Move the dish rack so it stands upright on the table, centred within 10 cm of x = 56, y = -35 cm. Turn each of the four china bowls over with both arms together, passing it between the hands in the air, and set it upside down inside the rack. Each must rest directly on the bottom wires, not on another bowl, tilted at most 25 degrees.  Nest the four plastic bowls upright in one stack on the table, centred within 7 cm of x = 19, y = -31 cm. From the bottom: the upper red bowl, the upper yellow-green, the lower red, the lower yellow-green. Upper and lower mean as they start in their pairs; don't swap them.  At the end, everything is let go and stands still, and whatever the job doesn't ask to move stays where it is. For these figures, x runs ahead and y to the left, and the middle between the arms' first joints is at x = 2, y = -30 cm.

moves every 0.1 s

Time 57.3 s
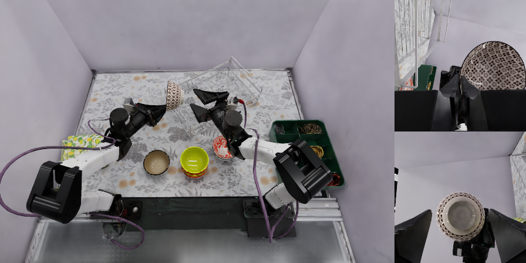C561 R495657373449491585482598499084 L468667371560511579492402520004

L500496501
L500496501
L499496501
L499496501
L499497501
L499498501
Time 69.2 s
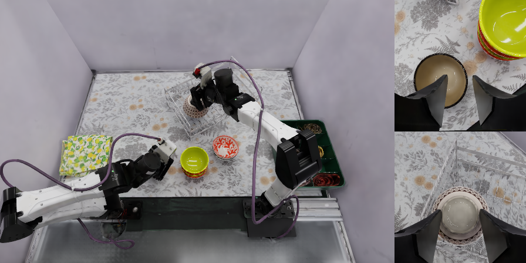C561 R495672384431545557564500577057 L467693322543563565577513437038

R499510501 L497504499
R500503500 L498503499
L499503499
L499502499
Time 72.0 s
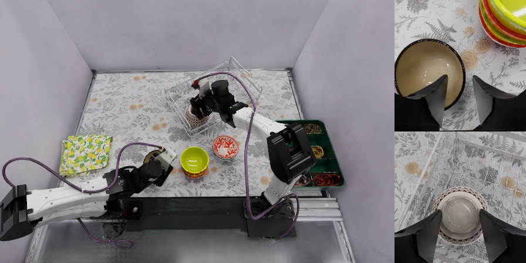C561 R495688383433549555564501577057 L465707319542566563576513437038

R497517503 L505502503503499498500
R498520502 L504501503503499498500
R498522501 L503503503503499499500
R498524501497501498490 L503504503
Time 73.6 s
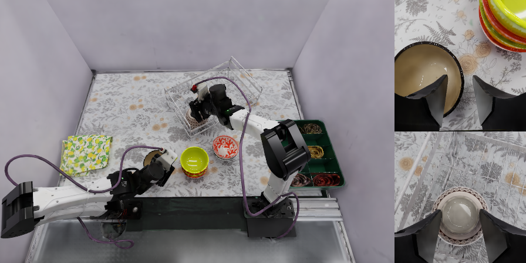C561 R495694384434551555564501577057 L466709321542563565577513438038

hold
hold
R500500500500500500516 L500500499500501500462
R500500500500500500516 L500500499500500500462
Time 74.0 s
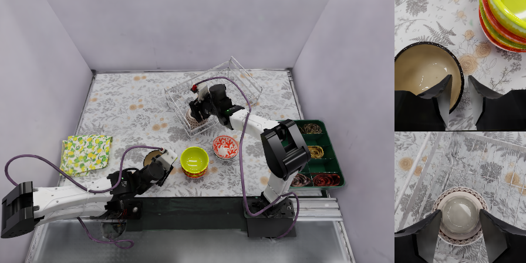C561 R495694384434550555564501576063 L466709321542563565577513438015

R500500500500500500515 L500500499500500500476
R501502499 L500499500500500500495
R501503498 L499499500500500500495
R501503498 L499499500500500500495
R501503498
R503492496 L499489500
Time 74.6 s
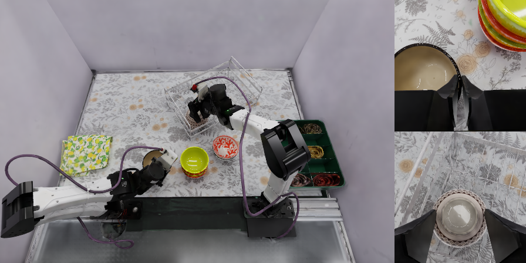C561 R494694385434550556564500576071 L466709320542563565577513438006

R505481494 L499478500
R508470490497502504500 L501464503498500495495
R510455489498505510500 L505451507496499489495
R510451489498509517500 L510445512494499480495
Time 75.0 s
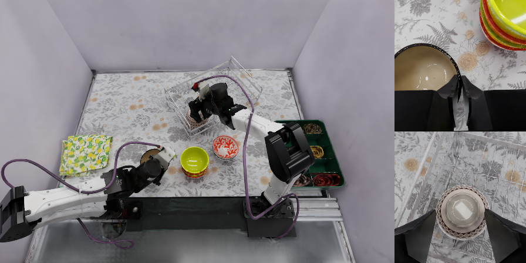C561 R495688382433549556566504575071 L465703321543563564578509438006

R510458487496512521500 L510447514492499476495
R512474485492513523500 L512453513491500474495
R512483486491514524500 L516455512490502472495
R512482488492515525506 L520452514490503470495
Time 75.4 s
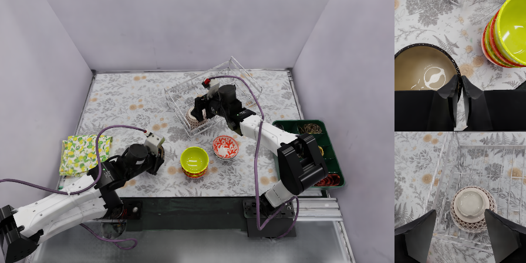C561 R498682377432541561572523565072 L464694326551561561583486445006

R511475490494516526506 L523447516492504468495
R511470491495516526507 L525442519493504466495
R512469492496517526500 L527440520495504465495
R513472492496517526500 L528437523496504463495
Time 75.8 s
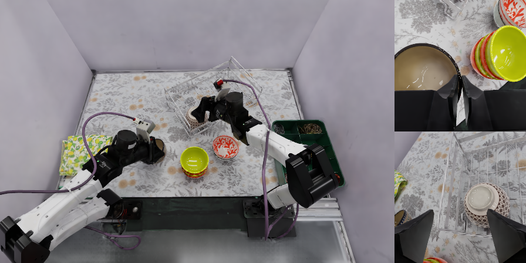C561 R500676372433530568573544553079 L465688331560556557580460455006

R514475491495517526500 L528434524498504463495
R513476490495517526500 L528431526499504462495
R514476490495518526500 L527429527500504462495
R513476489495518526506 L525427528501504462495
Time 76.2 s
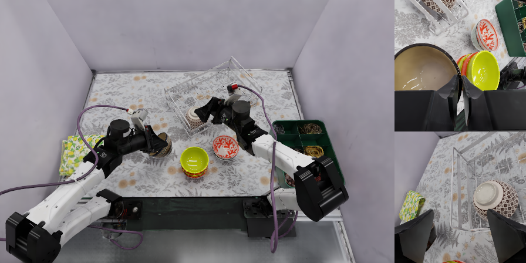C561 R504672369439521576568563538079 L469681339571544555568435466006

R512477488495517526506 L523426528501503463495
R513478489495517526505 L522426529502503463495
R514480489494517526500 L521425528502503463495
R514481489494518525500 L519427529502502463495
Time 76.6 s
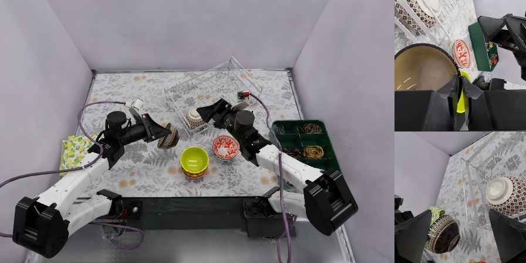C561 R506666364446512583556579525084 L473673347578529556548416477006

R515482489494518525500 L517427530503502464495
R515483489493518525500 L515427530503501464495
R516487490493518523500 L513430528504501466495
R514491494494515518500 L510434521507502472495
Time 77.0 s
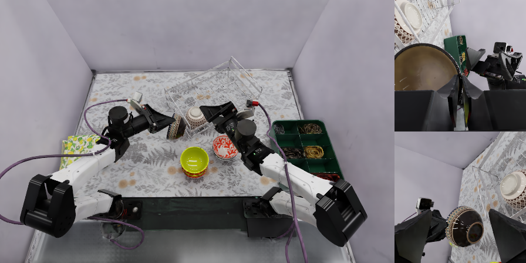C561 R507659359455505589539591514084 L476667357580514558525404488006

R512497496494513515500 L510437517508502475495
R510503499494512511500 L509440514509502478495
R507506498494510509500 L509444513509502480495
R506505498495509508500 L507449511509501483495
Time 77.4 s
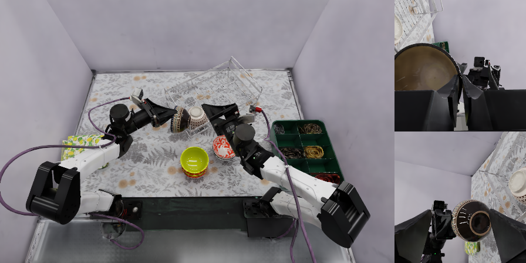C561 R508657358463503593527596508084 L478661362580503560510401492006

R507505498495508506500 L506452509509501485495
R505507500496508506500 L507454505510501486495
R503508501496507505500 L510456502509501486495
R501509502496507505500 L511458501509501487495
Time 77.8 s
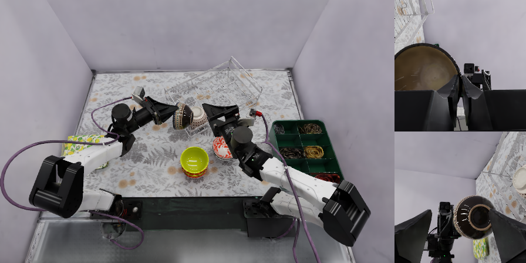C561 R508656357467503594520598504084 L480658363580498560502400494006

R501510504496507504500 L510460500509500488495
R502508504497505503500 L506462501510500490495
R503505503499504501500 L502464501510500491495
R504502503500503501500 L500466501510500493495
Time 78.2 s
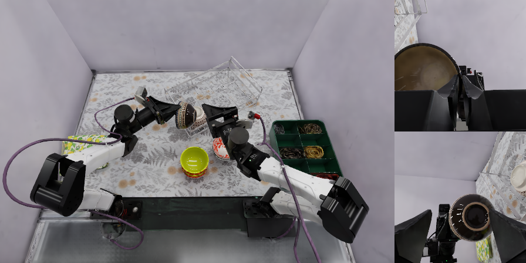C561 R507658358470505595517599500084 L482657363579495561497400495006

R503503502 L500468500510501494495
R502504502 L501469500510501494495
R502505501 L501470500510501495495
R501505501 L500475500508501496495
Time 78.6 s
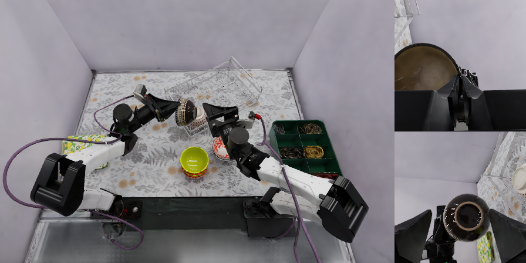C561 R508657358472504596516599501084 L482651364579489560494401490006

R501505500 L500484499506501497495
R500504500 L500494498
R500503500 L500501498
L500504499
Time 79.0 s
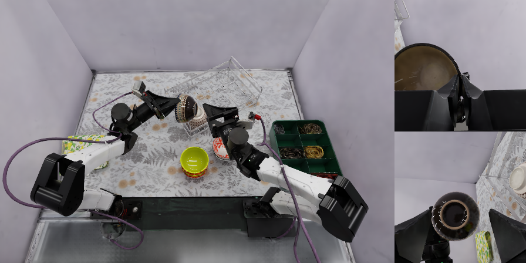C561 R508658358472505596517599500084 L482647363579483559491402485006

L500505500
L500506500
L500506500
L500505500
L500504500
L500504500
L500504500
L500504500
L500504500
L500504500
L500504500
L500504500
L499504501
L499504501
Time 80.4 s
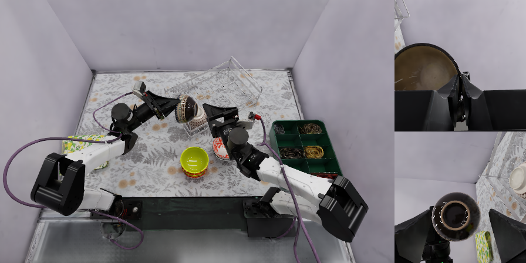C561 R508659358472505596517599500084 L482648363579484559491402485006

L500503501
L500503500
hold
hold
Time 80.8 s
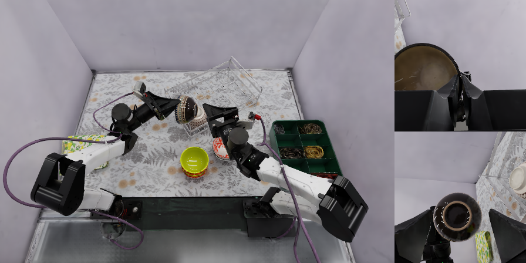C561 R508659358472505596517599500084 L482649363579485559491401486006

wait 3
R494497501500499500500
R488494503500498500500
R488493503
R485488503500497501500
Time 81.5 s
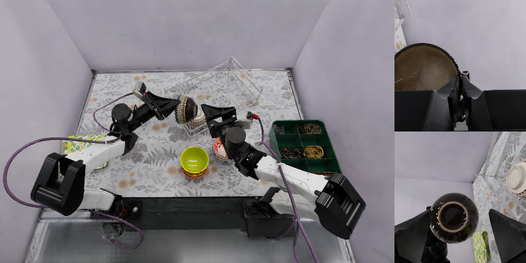C561 R506660359472507596519598499084 L482649363579485559491401486006

R485484502501497502500
R486486502501497502500
R486490501501497502500
R487493501501497502500
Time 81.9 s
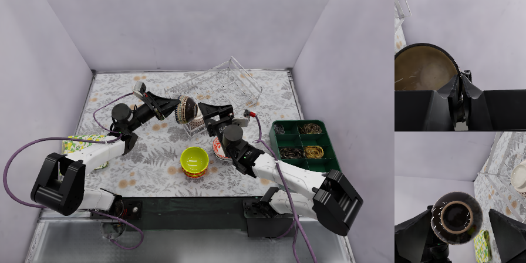C561 R504660360470507595519598498084 L482649363579485559491401486006

R487490501501498503500
R486488501502498504500
R486484501503498505500
R487484501503499505500
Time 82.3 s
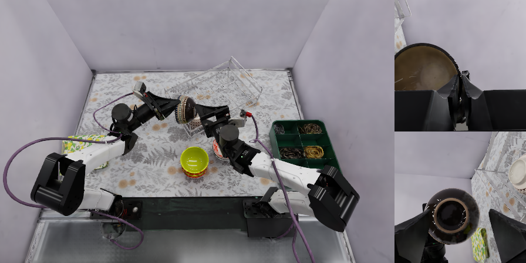C561 R501662360469509595521598497084 L482649363579485559491401486006

R490483501503499505500
R493482501503500505500
R495482501503500505500
R496482501503500505500
R496482501503500505500
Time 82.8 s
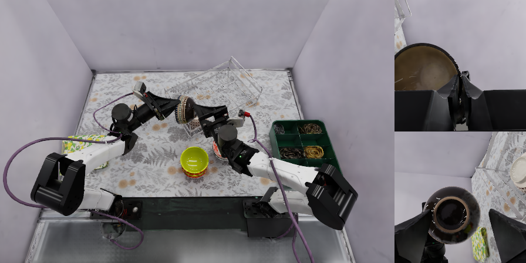C561 R500662360468509594521598498084 L482649363579485559491401486006

R496482501503500505500
R497485501503500504500
R498490501502501503500
R500497501
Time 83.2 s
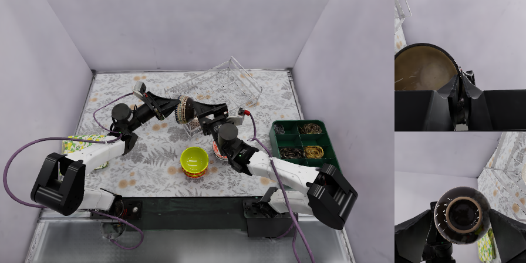C561 R499658360468505594517599501084 L482649363579485559491401486006

hold
hold
hold
hold
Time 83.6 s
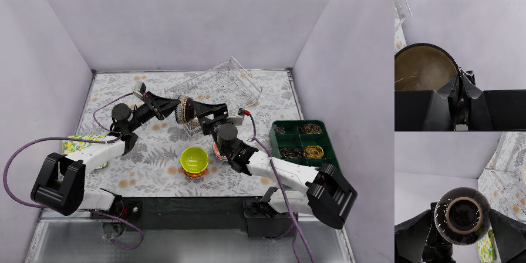C561 R499658360468505595517599501084 L482649363579485559491401486006

hold
R500501500499499500480
R500501500499499500480
R500501500499499500485
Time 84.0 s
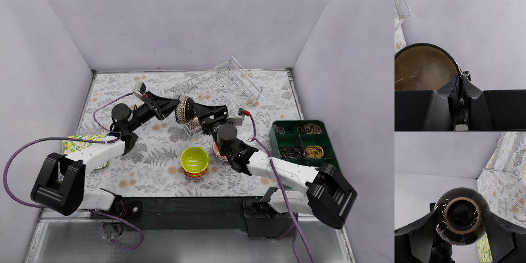C561 R499658360469505595517598500066 L482649363579485559491401486006

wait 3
R499499499
R499499499500499501495
R499499499500499500495
R499498499500499500495
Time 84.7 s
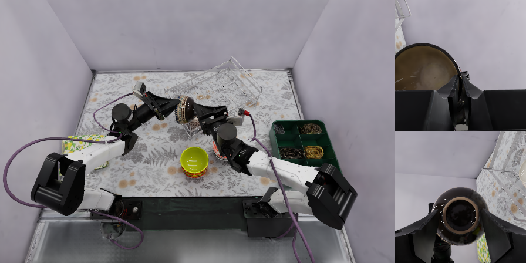C561 R499659360469506595518598499061 L482649363579485559491401486006

R499497499
R499496499
R499496499
R499496499
R499496499
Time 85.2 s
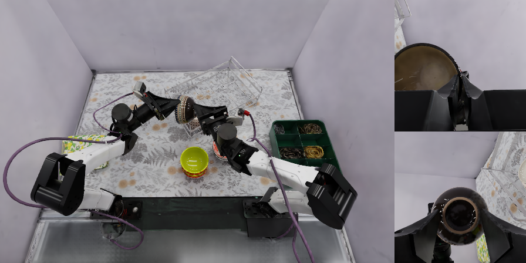C561 R499659360468507595518598499060 L482649363579485559491401486006

R499496499
R500496499
R500496499
R500497500501500501460
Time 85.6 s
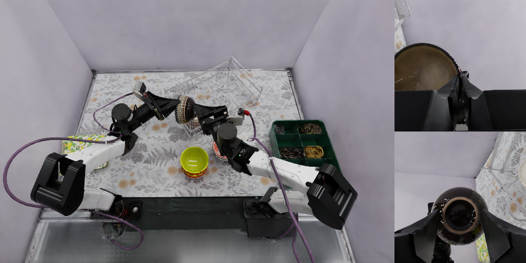C561 R499659360468507595518598499059 L482649363579485559491401486006

R501497500501501501460
R500496500502501502460
R500496500502501501460
R501496500502501501460
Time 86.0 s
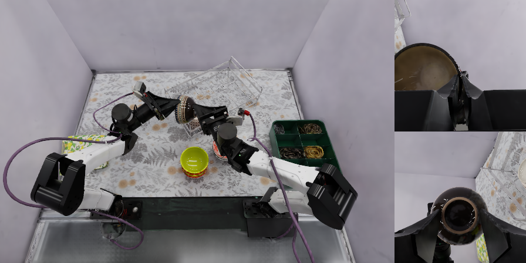C561 R499659360468507595518598499058 L482649363579484559491401486006

R502496500
R503496500
R504496499
R505496499
R505496499
R505496499
R505497499
R504497499
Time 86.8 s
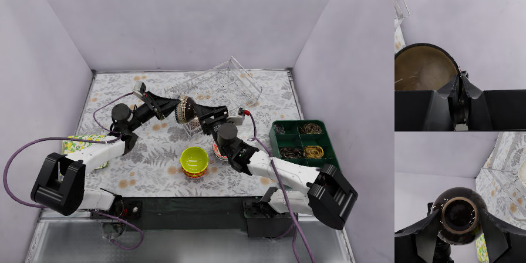C561 R499658360468507595519598499058 L482648363579484559491402485006

R504497499
R504498500
R503498500 L501502501
R502499501 L500502501
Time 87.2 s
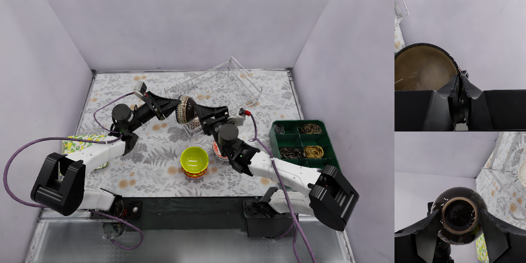C561 R499658360468506595518598500058 L483648363580483558491402485006

R501498501 L499502501
R501498501 L499502502
L499502502
L499502502
L499502502
L499502502
L499502501
L499502502
L499502501
L500501501
L499502501
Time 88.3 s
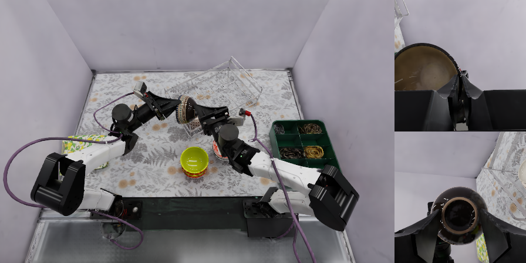C561 R500658360468506595518598500058 L483648363580484558491402485006

L499502501
L499502501
L500502501
L500502501
L499502501
L499502501
L500502501499499501529
L500502501499499500529
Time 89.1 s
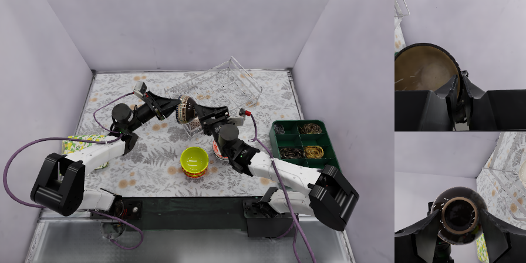C561 R499658360468505595517599501058 L483649363579485559492401487020

L500501501499499500525
R500504500 L502496498
R500505500 L501495498
R500505500 L501495498
R500504500 L501495498
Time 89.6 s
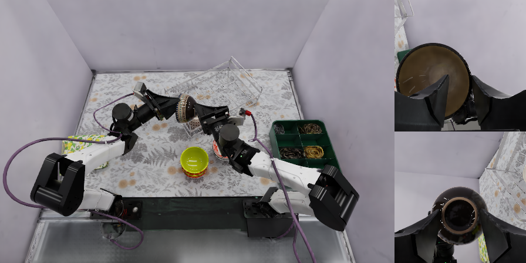C561 R499657360468504595516599502058 L482650364579487560492401488034

R508504502498499498490 L493497494
R517503504498499496490 L484499491
R517504512499497490490 L472503486503502503500
R513507518500494483490 L463507481504503508500
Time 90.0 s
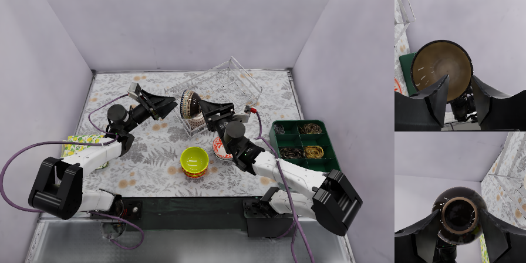C561 R505654363469502595516599503058 L476649364576486563493401487034

R502515522499491476490 L468509479506506514500
R492519524498488471490 L477511478507509520500
R486518525498487470490 L484517480506511524506
R486519524498487470490 L486520483505511526506
